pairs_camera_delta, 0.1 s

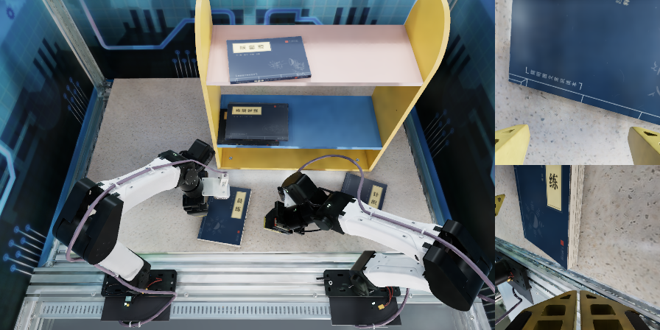R 57 170 897, -64 36 68, 77 37 52, 0. L -139 100 984, 13 40 91, 6 91 -41, 68. Camera 945, -1 -50 -86

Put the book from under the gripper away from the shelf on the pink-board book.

R: position x=-20 y=+2 z=-1 rotation rx=+1.0 ry=-1.6 rz=-0.8 | L: position x=-3 y=+9 z=-12 rotation rx=+1.4 ry=-2.4 rz=-14.2 grip=-2
